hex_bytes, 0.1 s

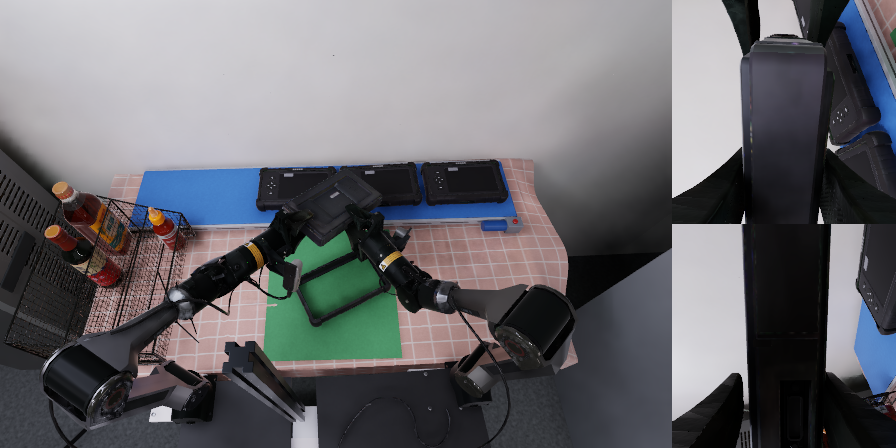R 16 738 461, -60 3 80, -19 96 -18, 41. L -80 717 435, 67 26 70, -18 97 -18, 35. Camera 965, -2 86 51, 100 2 0

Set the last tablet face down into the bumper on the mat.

8017FC8018127FE7FF3387FF80A802800800800FFF
